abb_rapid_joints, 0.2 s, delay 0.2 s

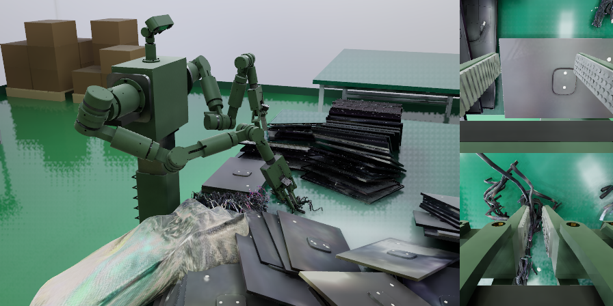R joints 152 -113 40 41 29 -70 -94, 605 -14 44, 37 29 -88, -49 -75 -45, 14. L joints -124 -121 116 -124 38 154 -2, 379 315 213, 21 0 -98, 0 -100 0, 82. Camera 944 -1676 871, -32 88 -34, 94 34 0
T_ROB_R: MoveAbsJ [152.5,-113.4,39.8,40.5,28.7,-70.5,-94.0], vmax, fine, tool0;
T_ROB_R: g_MoveTo 14.4;
T_ROB_L: MoveAbsJ [-124.0,-121.3,115.7,-124.0,37.8,153.7,-2.3], vmax, fine, tool0;
T_ROB_L: g_MoveTo 82.4;

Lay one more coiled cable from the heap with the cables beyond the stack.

T_ROB_R: MoveAbsJ [152.3,-113.4,39.7,40.2,28.6,-70.0,-94.1], vmax, fine, tool0;
T_ROB_R: g_MoveTo 29.9;
T_ROB_L: g_MoveTo 85.0;
